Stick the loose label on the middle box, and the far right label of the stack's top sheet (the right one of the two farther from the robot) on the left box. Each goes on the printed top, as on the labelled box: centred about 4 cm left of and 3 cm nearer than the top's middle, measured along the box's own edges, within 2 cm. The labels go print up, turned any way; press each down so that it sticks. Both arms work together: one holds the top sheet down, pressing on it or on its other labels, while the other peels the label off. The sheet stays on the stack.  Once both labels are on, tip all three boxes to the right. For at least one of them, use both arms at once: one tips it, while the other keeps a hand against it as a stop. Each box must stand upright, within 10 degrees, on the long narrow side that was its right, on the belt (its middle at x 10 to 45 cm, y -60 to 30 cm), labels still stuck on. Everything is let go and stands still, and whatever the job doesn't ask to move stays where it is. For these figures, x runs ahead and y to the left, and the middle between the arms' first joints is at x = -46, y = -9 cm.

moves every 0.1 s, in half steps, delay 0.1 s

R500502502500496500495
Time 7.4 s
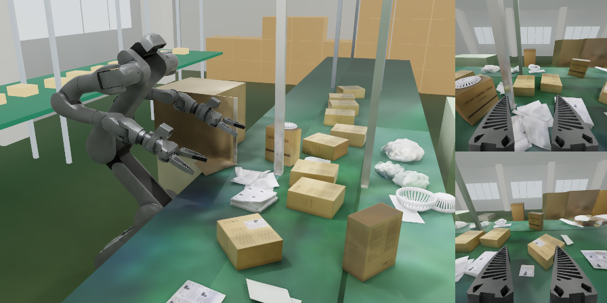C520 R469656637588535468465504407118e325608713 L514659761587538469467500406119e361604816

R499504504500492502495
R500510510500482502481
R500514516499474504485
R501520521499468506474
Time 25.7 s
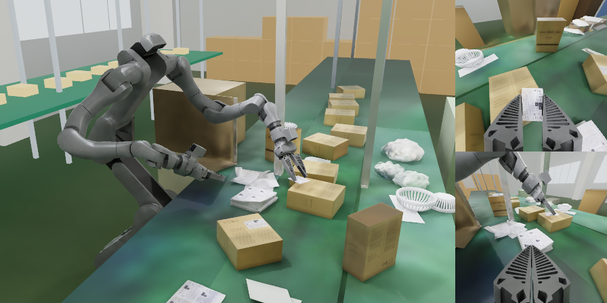C520 R493685675573549547554501416000e347639651 L578689685539573444418500442054e485632785

R537520517 L541498520500488500500
R536522514498496501500 L528502511500492500500
R539538527497492503500 L534506514502492500500
R547540527496492501500 L537508517502490500500
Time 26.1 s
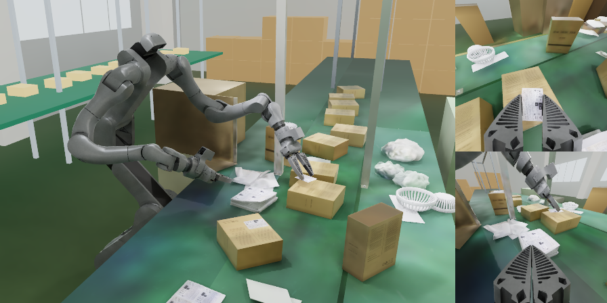C520 R501691681571550550557501418000e356643649 L586690690544574448424500435054e487631783

R534524514 L526502510500494500500
R530518511498496500500 L518506504500496500500
R525524516 L518510504502496500500
R525522514500496502500 L518512504
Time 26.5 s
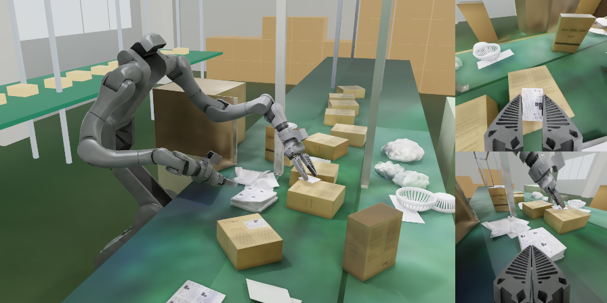C520 R507698685568552552560500420000e364647649 L591692693546575451427500432054e488630781

R522518513 L514508503500498500500
R519514508498498500500 L512506503500498500500
R513514507498498500500 L510502500
R511510507 L510502500502498500500
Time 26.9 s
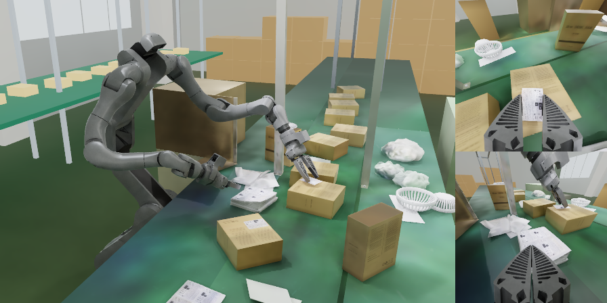C520 R510701688567553553562500422000e368648649 L593695694546575453428500431054e489629781

R509508506500498500500 L510504500
R507506506 L508504500
R507506506 L508506500500498500500
R506508508500498500500 L508506500
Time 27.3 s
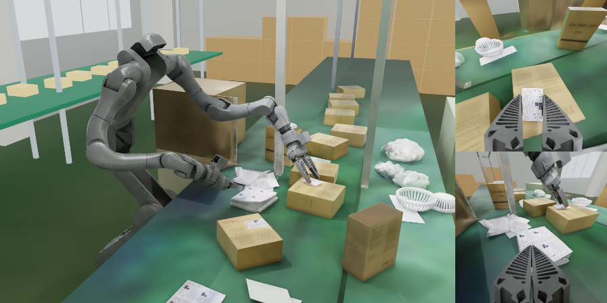C520 R512703688566553553563500422000e370649649 L594696695546576454429500430054e490628780

R504506507 L508504500500500500500
R503502505 L506500499
R501502504 L505496497
L501496496
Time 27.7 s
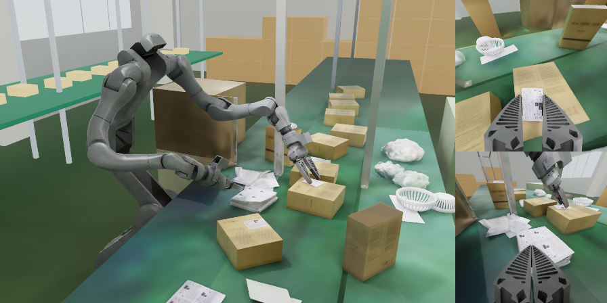C520 R512704689566553554563500422000e371649649 L595697696546576455430500429054e490628779

L501496496
L501498496
L501498496
L501498496
hold
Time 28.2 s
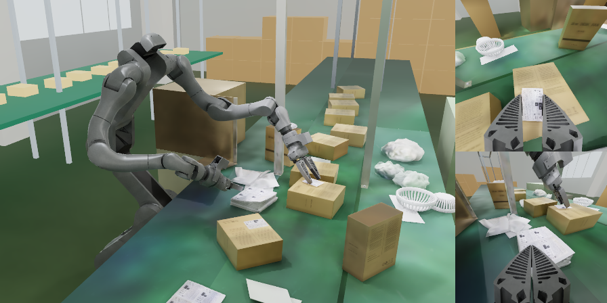C520 R512704689566553554563500423000e371649649 L596697696546576455429500429054e490628779

hold
L500500500500500500514
L500502500500500500512
L500498500500500500507
L500496500
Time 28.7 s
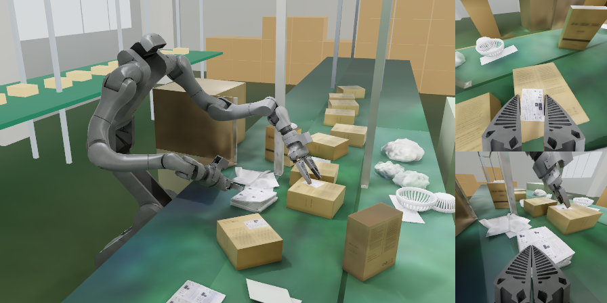C520 R512704689566553554563500423000e371649649 L596697695546576454429500429064e490628780

L500490500493500494500
L500486502487500487500
L495496505480500481471
L491506504478500479471
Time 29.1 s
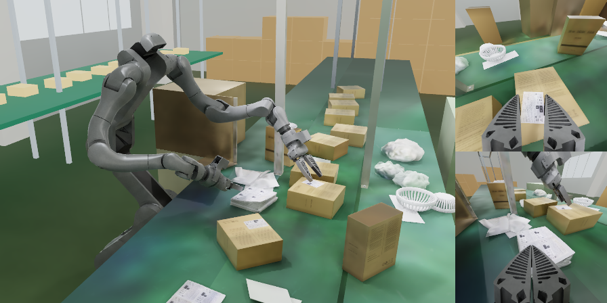C520 R512704689566553554563500423000e371649649 L597694695551570450429501429057e485632782

L488514506480500481473
L489516504481500483490
L493518503488498491494
L494520499
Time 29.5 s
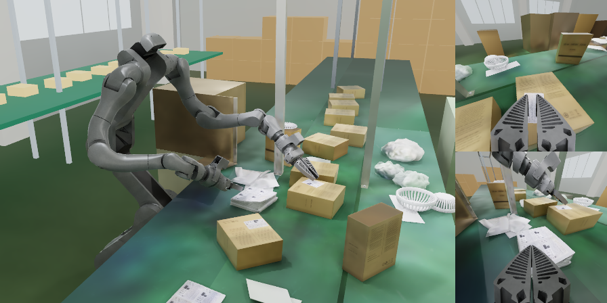C520 R512704689566553554563500423000e371649649 L596695696559556442429501429020e474642789

L494516499
L493512503
L495510505
L495508505
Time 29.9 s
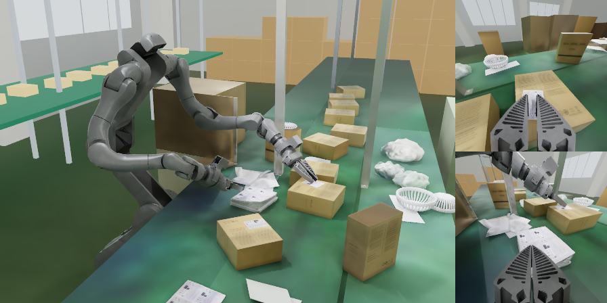C520 R512704689566553554563500423000e371649649 L595697696560554441429501429021e472643789

L494510507
L492512506
L492514508
L492518508
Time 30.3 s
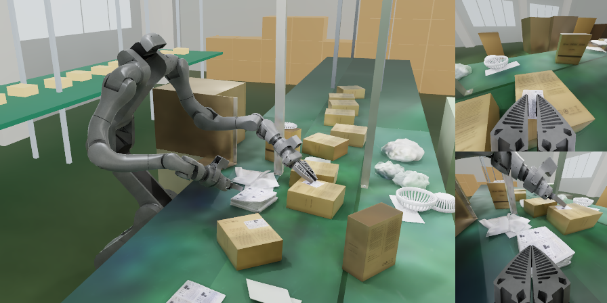C520 R512704689566553554563500423000e371649649 L595697697560553441429501429021e471643789

L492518508
L492516508
L492516508
L492516508
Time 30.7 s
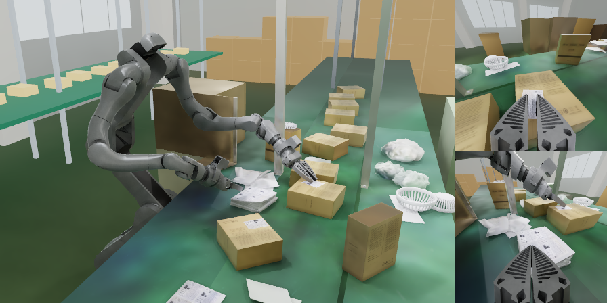C520 R512704689566553554563500423000e371649649 L595697697561553441429501429021e471644790

L492516506
L494516507
L494516507
L492516506
L502502500
L510488492
L497466485503502505514
L482444481503506503514
L461448474505516503523
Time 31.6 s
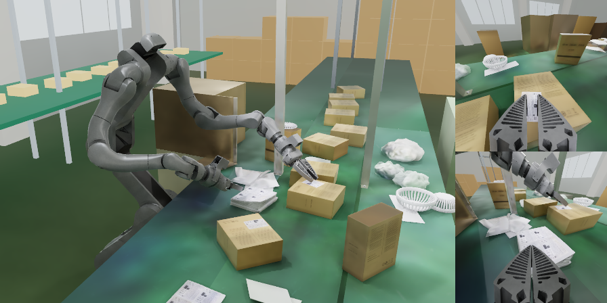C520 R512704689566553554563500423000e371649649 L594694695558555441429500430030e473642789

L449464470507524504517
L460478476507520504510
L460490476505522503510
L446500467505528503509
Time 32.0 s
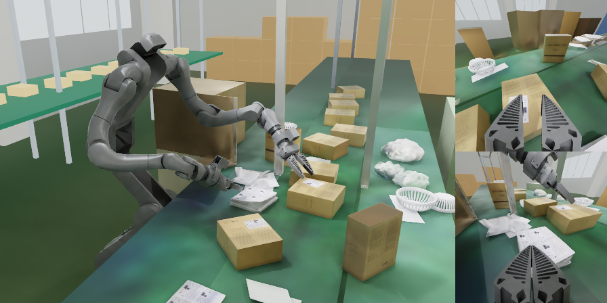C520 R512704689566553554563500423000e371649649 L585688688548560435419501441051e477639791

L462500477504520501505
L462502479504522501509
L446504469505530503508
L462502479503522503505
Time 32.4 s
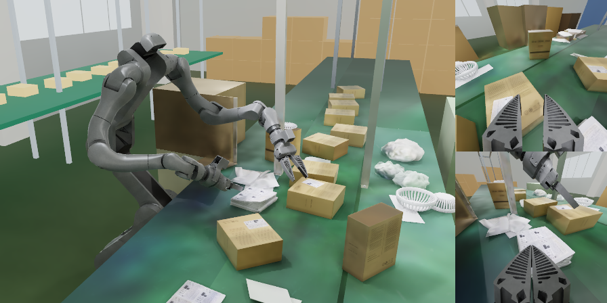C520 R512704689566553554563500423000e371649649 L575689682534563430410502457062e480635794

L462498485504522501506
L443504481506532501506
L436502483506536499507
L439500490504536499505
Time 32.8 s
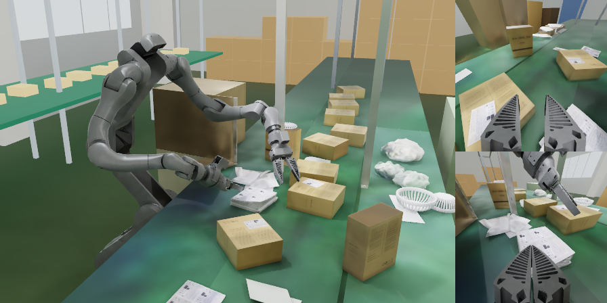C520 R512704689566553554563500423000e371649649 L564691678519566428403502476070e485631795

L435502497504536499500
L436502502503536497500
L437502506503536497500
L434504509503536497500
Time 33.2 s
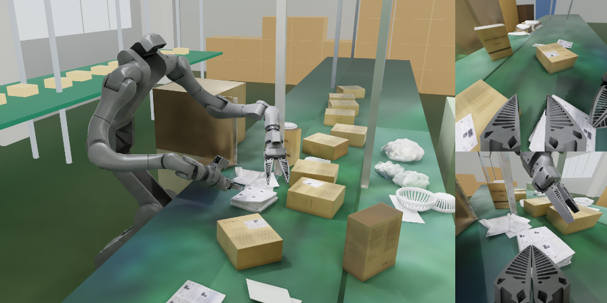C520 R512704689566553554563500423000e371649649 L550692677501568427400504503073e488626798

L442502511503534495500
L450502511503530495500e521466515
L463502510503522497500e521464515
L481494510501516496500
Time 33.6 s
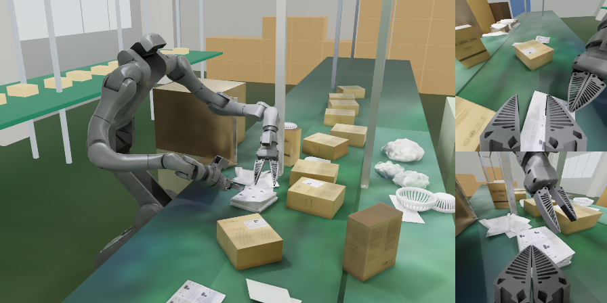C520 R512704689566553554563500423000e371649649 L536693678485571431404505526073e491622799

L482494506499514496500
L479496503500512500500
L481500502500510500500e515474506
L485498501500508500500e517470506
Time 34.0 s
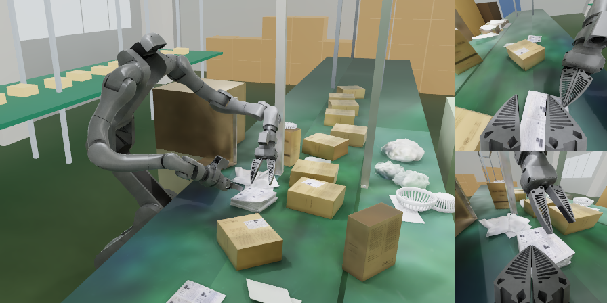C520 R512704689566553554563500423000e371649649 L532694679479571433407507536073e493619800

L501492504499504498500
L504492501
L494496499500502500500
L490498498500504500500e512478503
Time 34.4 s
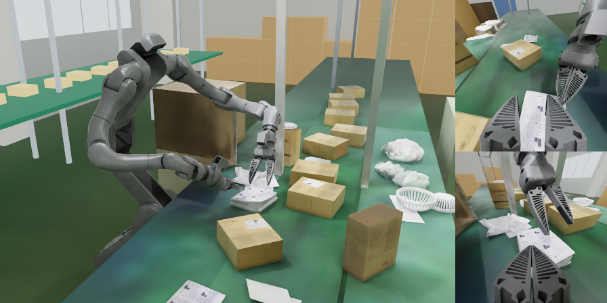C520 R512704689566553554563500423000e371649649 L531694680478572434408508539073e495615801

L488496497500506500500e514474501
L502490500
L502492499
L499496498
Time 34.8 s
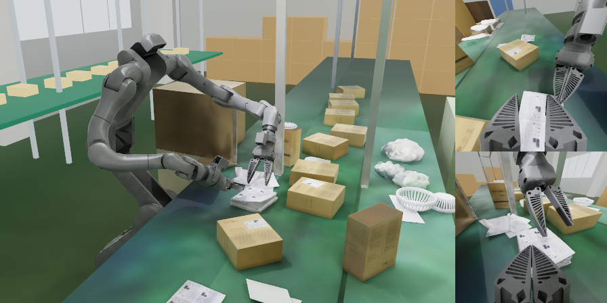C520 R512704689566553554563500423000e371649649 L529694681476572435409507542073e496613801

L497496495
L497496495
L497496495
L497496495
hold
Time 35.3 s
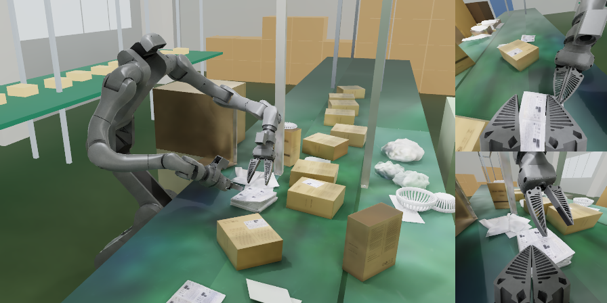C520 R512704689566553554563500423000e371649649 L529693680476572435409508542073e496613801

hold
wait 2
R500508500 L500510500
R502516499500498502500 L500518498
R502526499 L501536494
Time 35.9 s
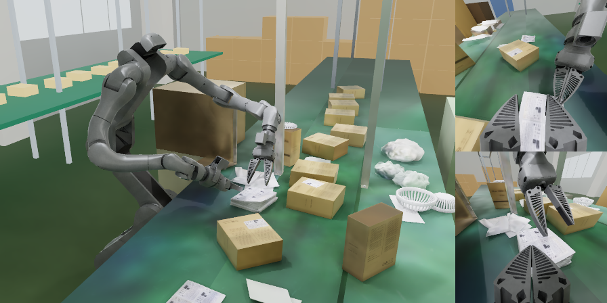C520 R512705689565553554563501423000e372649650 L528694680476572435409507541073e496613801

R505526495 L504544493
R502518499 L503534497e508496485
R500508498 L503528497e509492488
R499506498 L511518496
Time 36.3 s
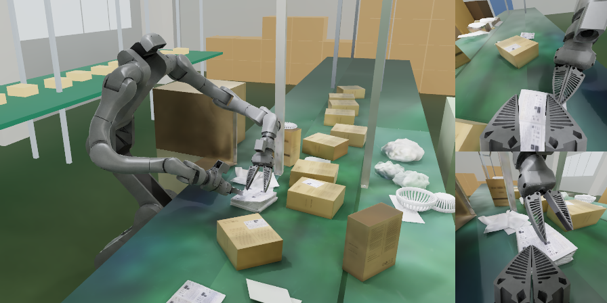C520 R513709689565554554564501423000e373650650 L528702679475572435409507542073e497614798

R497506497 L509520496499502498500
R496506499 L503518495
R496506499 L505514497
R494508499 L504512499
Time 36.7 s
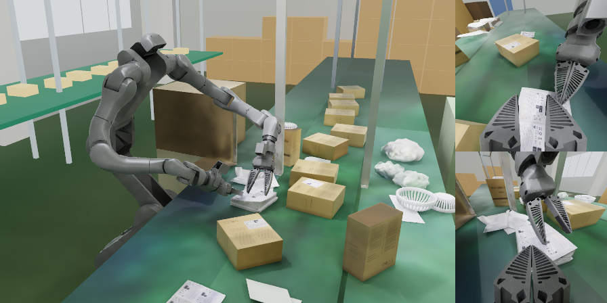C520 R513710688565553554564500423000e373650650 L528705678475571434410507542073e497614796

R494508499 L504512499
R492508498 L504514499e508492492
R492508498 L504514499e508490492
R491510496 L511500498
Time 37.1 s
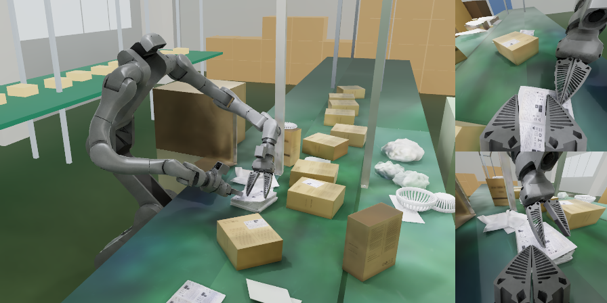C520 R513710688565553554564500423000e373650650 L528709678475572435410507542073e498614795

R491510496 L508496500
R493508496
R493508494
R493508494
